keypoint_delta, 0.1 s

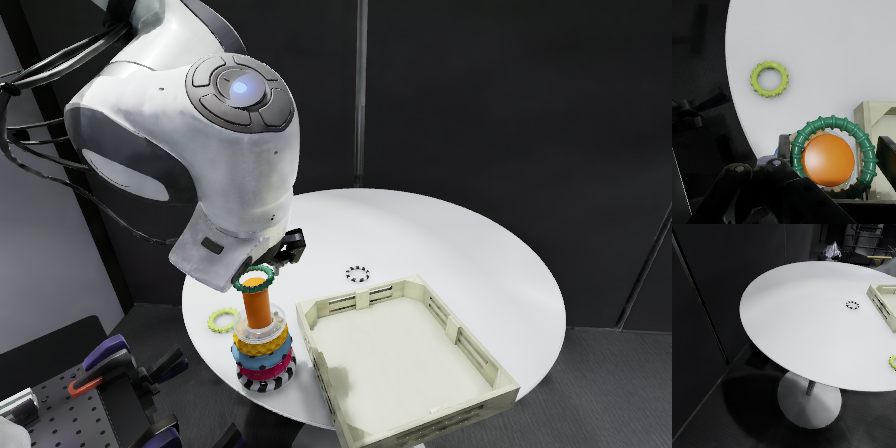R -126 325 423, -18 84 51, 94 0 34, 64. Camera 536, 0 49 87, 100 0 0

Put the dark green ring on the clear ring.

R499504500521501507480501492
